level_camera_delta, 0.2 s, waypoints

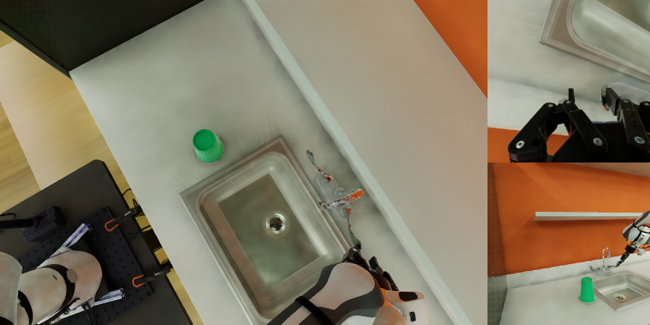R 310 756 -133, 25 88 41, -84 -2 55, 49. Camera 965, 0 99 14, 100 0 0

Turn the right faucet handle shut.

R526502506502498497501
